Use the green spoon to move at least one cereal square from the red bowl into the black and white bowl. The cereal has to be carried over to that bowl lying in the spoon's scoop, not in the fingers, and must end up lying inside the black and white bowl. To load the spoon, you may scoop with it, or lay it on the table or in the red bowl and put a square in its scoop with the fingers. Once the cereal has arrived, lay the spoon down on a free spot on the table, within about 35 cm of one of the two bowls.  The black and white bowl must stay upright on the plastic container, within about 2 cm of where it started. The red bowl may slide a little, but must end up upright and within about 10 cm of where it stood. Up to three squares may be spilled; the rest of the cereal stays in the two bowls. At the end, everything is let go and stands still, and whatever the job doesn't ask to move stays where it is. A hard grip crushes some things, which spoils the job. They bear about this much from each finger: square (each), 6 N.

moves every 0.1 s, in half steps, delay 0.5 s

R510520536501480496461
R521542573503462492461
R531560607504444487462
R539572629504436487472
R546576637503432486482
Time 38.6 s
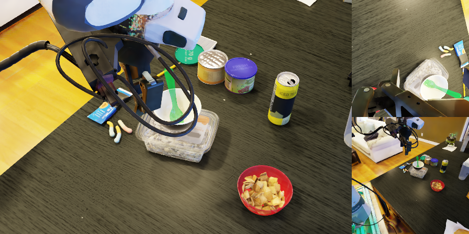C546 R479627384483597516448477582087e411532291

R550576639503432486491
R552574640503432484500
R554572640505432485500
R552570640505430485500
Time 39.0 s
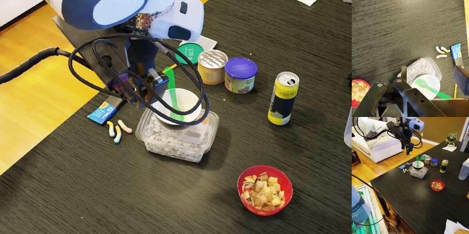C546 R481633394484598516431478569058e417532298

R552568640505430485500
R552568640505432485500
R551568642507432485500
R548564635507436485500
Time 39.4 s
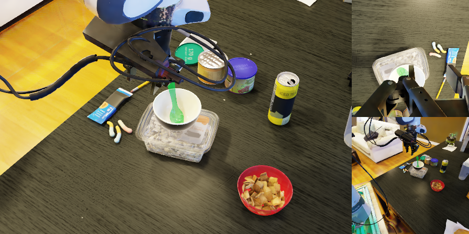C546 R486646415487598512409483538048e431534317

R546560626507440485500
R540548603506452489500
R534534583504462491500
R526518558503476492500
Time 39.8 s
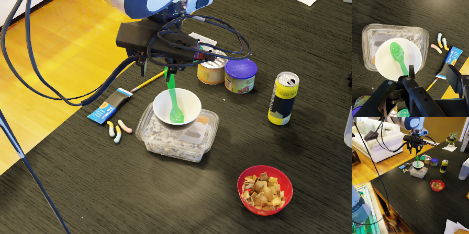C546 R491654430490599511401489509048e440539331

R519504538503486494500
R514496523503490496500
R511492516503494496500
R508492512501494496500
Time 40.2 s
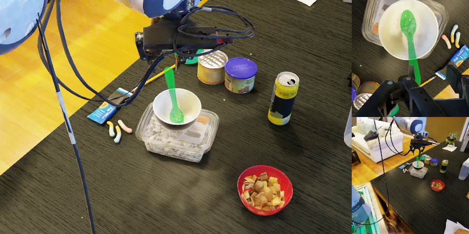C546 R495663444492599510401493484048e447547342

R508494510
R505496507
R503498505
hold
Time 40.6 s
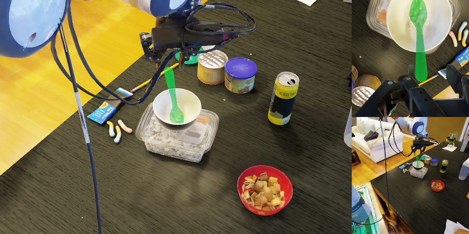C546 R496665448492599511402495480048e450550345

hold
hold
hold
hold
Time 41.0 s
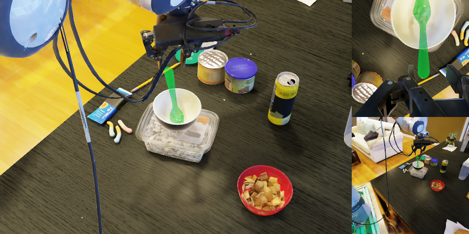C546 R497664449494599511403496478048e450550345

hold
R497524506
R498542512496500499500
R497550514
R501554516
R503548515
R507540516
R508532514503504496500
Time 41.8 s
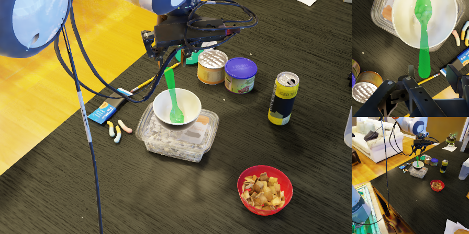C546 R497665449494599510403496477048e450551347

R508524514503504496500
R508520512503506496500
R508520512503506496500
R508520512503506496500
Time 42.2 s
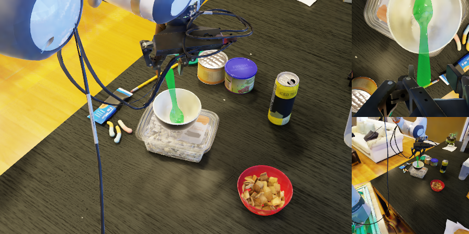C546 R496673450492599508403495475048e452555350

R506522509503506496500
R506518509505506497500
R506512509505506495500
R509506508505506495500
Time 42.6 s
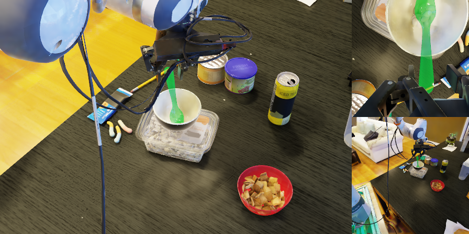C546 R496676451492599507403494475048e453556351

R507502507503506496500
R507502505503506496500
R505502505503506496460
R506502503503504496460
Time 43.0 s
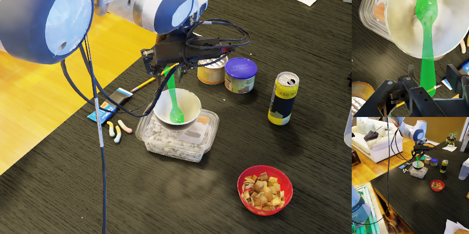C546 R496679451492599508403494475048e453558352

R504502501500504498460
R500502498500502498464
R500502498500502500473
R498502498500500500480
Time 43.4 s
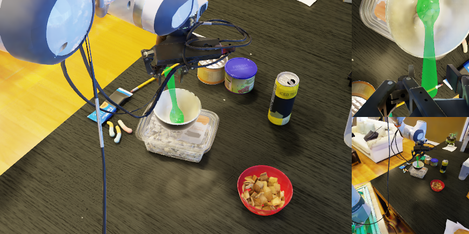C546 R496679452493599508403495476046e453558353

R499502496500500500480
R499502496500500500480
R499502496
R499500496
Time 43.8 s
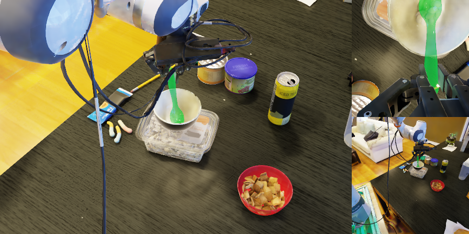C546 R497679452494599509403496478020e453558353

R499500496
R499500496
R499500496
R499500496
R499500496
R499500496
R499500496
R499500496
R499500496
R499500496
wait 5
R493470505500494500490
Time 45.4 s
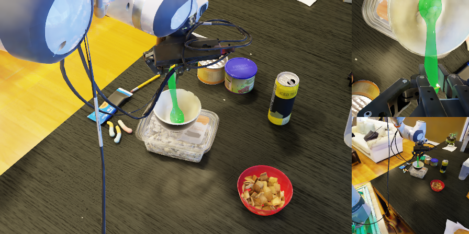C546 R497679452495599509403497477020e452557352

R486442510500490500490
R481414515500484500490
R474392520500480500490
R474390499498474498490
R473398479495468495490
R479438435490464490490
R480474397486460487490
R481502368482458487490
R486514353482458487490
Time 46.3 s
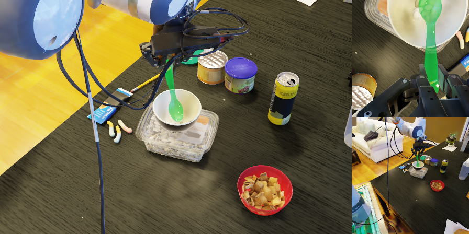C546 R494669453495599509404497471020e450553349

R492524352484458485490
R496532355486458485490
R495550363489458484490
R493566371489458484490
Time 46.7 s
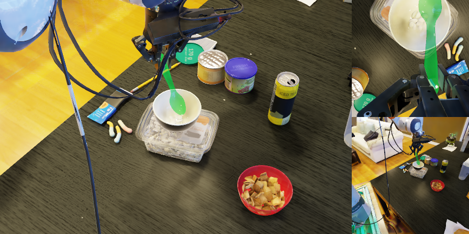C546 R492664441499600501411500455020e446547343

R494580379488458486490
R497588386490460486490
R500590390490460486490
R503592393490462486490
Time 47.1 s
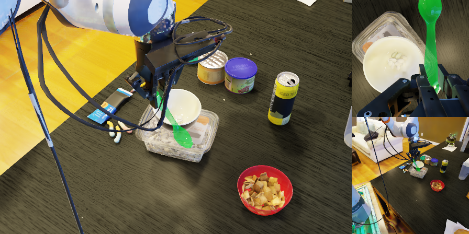C546 R491672418507599489421499438020e442542336

R506594401492466486490
R506600410492468488490
R506594444496478491490
R509586475499486496490
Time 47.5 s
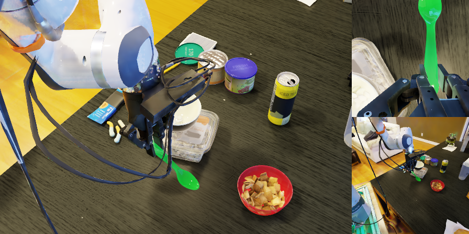C546 R489687396517597483436498423020e442540333

R513566508501492496490
R517552528
R522540537505498495490
R523532541505500495490
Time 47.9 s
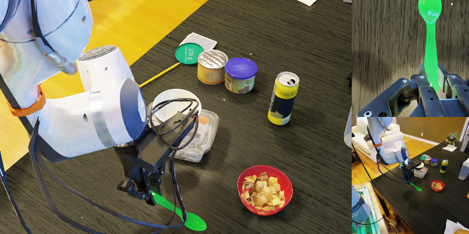C546 R489701377526594480450495414020e445542335

R523522539505500497490
R523516539505500497490
R524510537505500497490
R524506537505500497490
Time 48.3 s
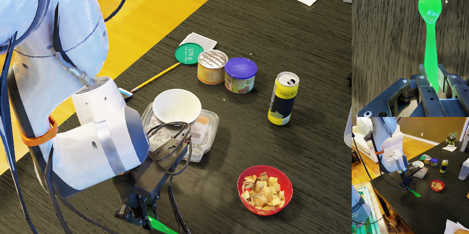C546 R487710373527594479453494412020e448547341

R522504535505500497490
R522504535507500497490
R519504530505500497490
R512506521
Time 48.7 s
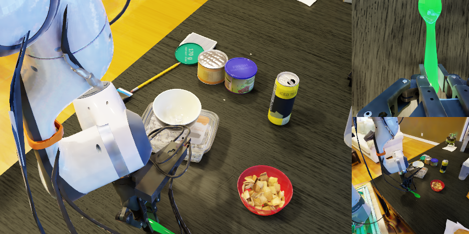C546 R488712373527594479453494412020e449549344

R506506509
R501504504
R498500500
hold
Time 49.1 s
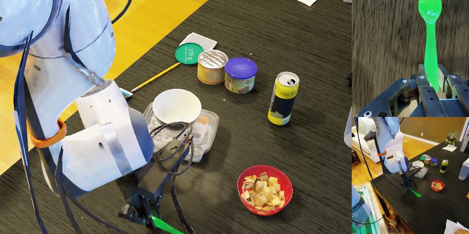C546 R490712377528594481453496412020e449549344

hold
hold
hold
hold
